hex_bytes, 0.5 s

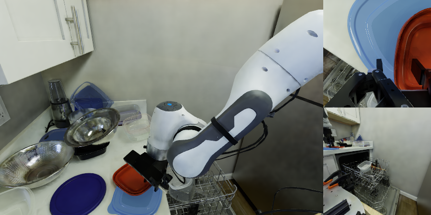R -28 513 421, -15 99 6, -78 -16 61, 48. Camera 551, 1 42 91, 100 -2 0

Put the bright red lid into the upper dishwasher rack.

7FF7FB8077FE7F27F6F5F
